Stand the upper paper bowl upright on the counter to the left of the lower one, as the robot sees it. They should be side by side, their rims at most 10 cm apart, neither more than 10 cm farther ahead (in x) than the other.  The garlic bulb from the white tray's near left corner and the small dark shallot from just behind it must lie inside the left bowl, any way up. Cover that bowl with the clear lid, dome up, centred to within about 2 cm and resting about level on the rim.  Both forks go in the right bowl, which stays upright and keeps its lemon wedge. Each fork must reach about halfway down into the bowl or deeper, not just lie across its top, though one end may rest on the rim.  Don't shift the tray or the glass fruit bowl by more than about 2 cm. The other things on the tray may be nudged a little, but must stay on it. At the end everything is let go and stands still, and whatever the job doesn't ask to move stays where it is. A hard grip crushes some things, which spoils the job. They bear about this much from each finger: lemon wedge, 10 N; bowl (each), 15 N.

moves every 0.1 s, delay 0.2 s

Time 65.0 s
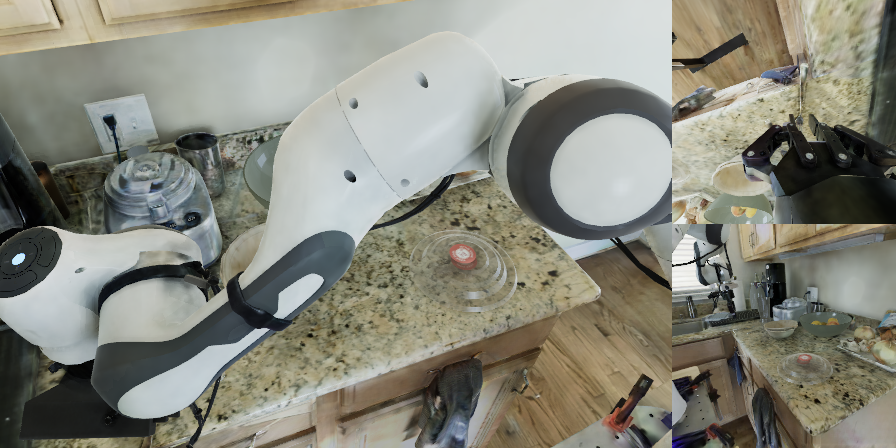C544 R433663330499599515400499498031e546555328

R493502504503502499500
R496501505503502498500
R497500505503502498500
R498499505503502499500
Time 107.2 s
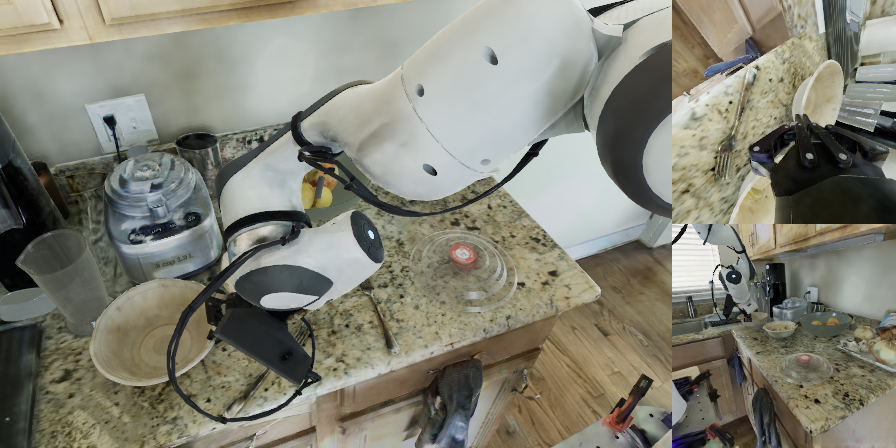C544 R451665354434574509427433516008e558539322

R496516497
R496515497
R496515498
R497515498
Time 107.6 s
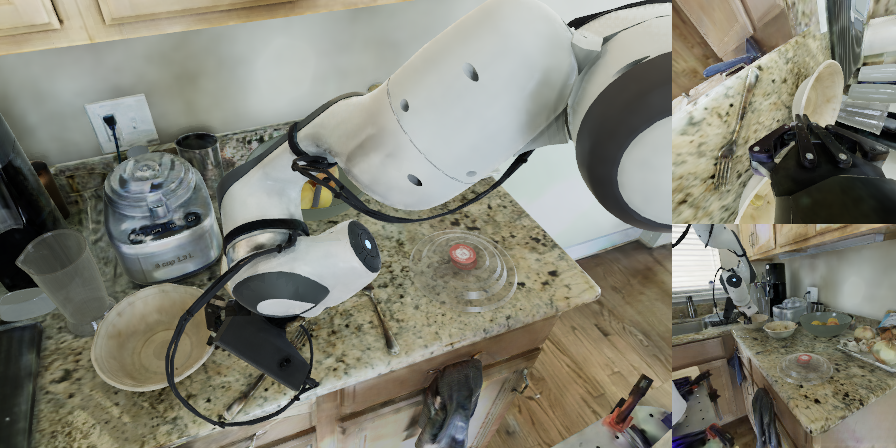C544 R451668354434574509427433516008e555541322

R497514498
R498511498
R497509497
R497507497
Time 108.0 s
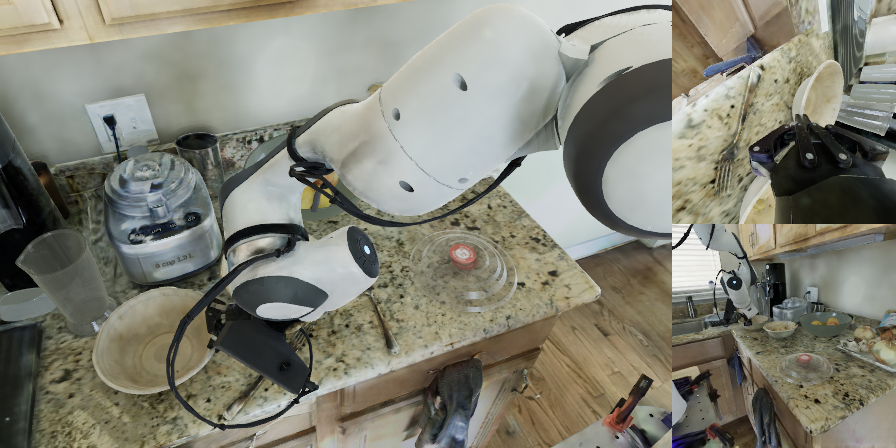C544 R451671354434574509427433516008e554542322

R497506497
R498506497502499499516
R498506498501499499517
R499505499501500499514
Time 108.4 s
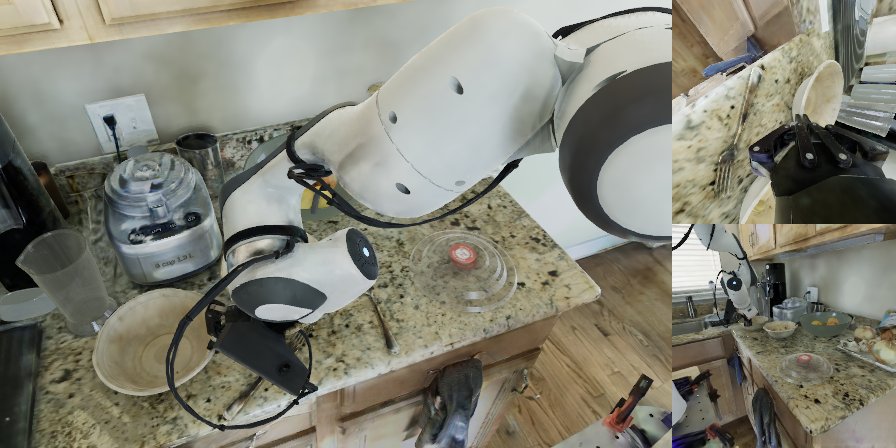C544 R450672354434574509427433515009e553542322

R500503500501500500505
hold
hold
hold
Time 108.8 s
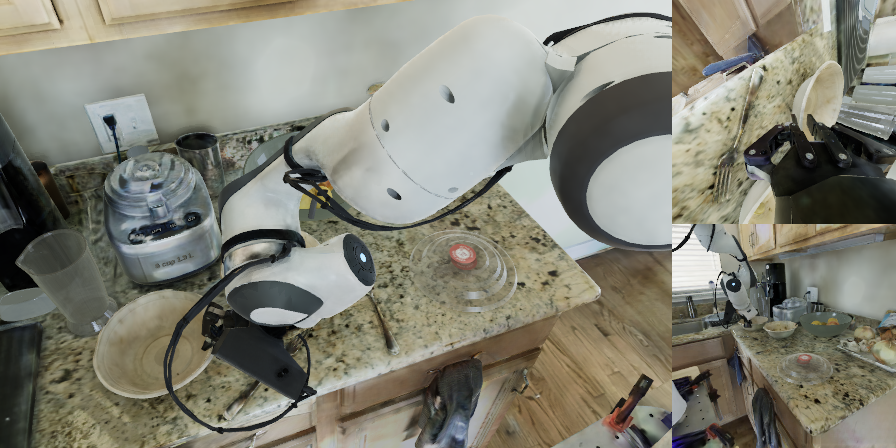C544 R450673354434575510427433514024e552543321

hold
hold
hold
hold
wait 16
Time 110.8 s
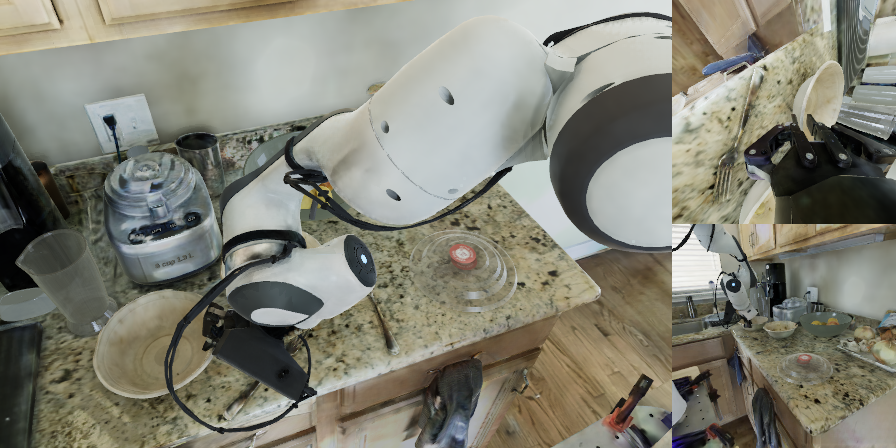C544 R450673354434574510427433514024e552543321

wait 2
R507492499
R514483497
R517469497
R517457497
R523458507498502498500
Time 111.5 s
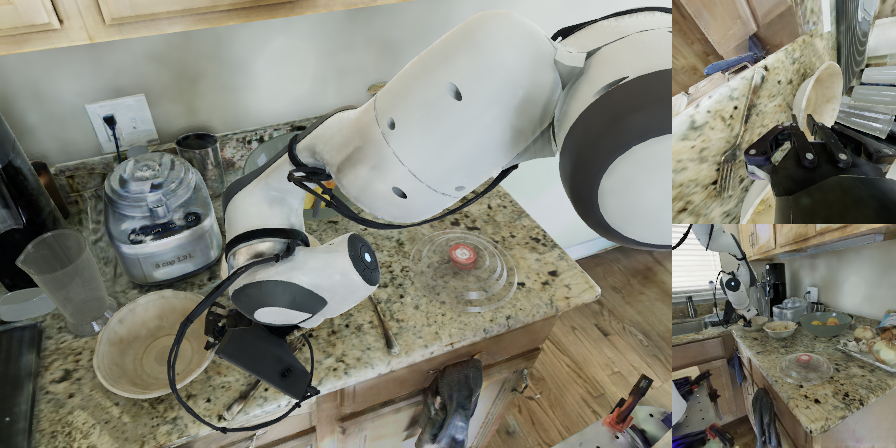C544 R452671353434574510427433514024e554541320

R529463517498503496500
R531472523498504495500
R535484529498505494509
R536493531497506494509
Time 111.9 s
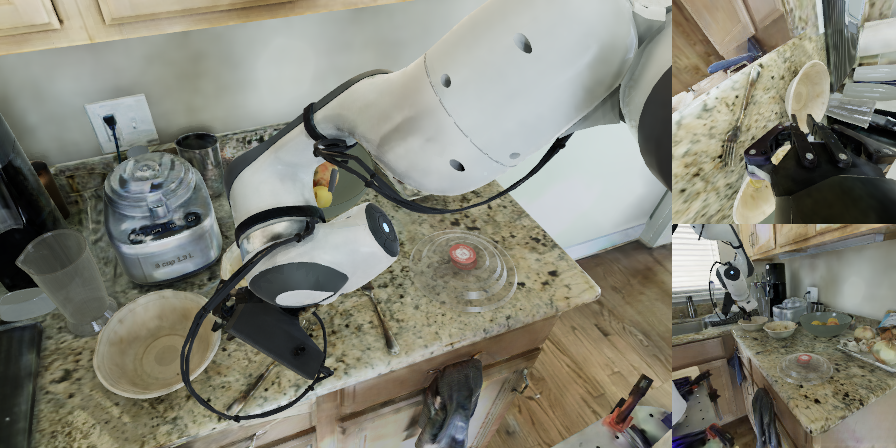C544 R457660356434575510427433514024e563535320

R537498532497507493506
R528499525497506495500
R528498526498507495505
R528496528498507495505
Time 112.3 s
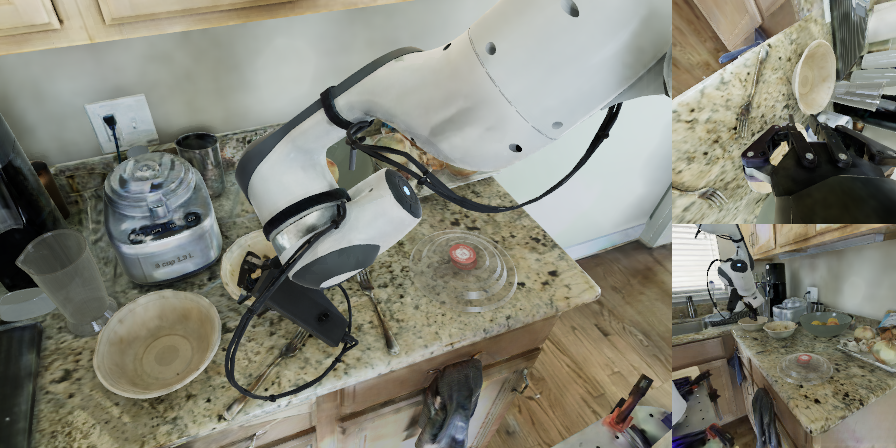C544 R467658365439578511424438518033e570532323

R531494532499507495500
R524493526499507496500
R525492525499507496504
R525492527498506496500
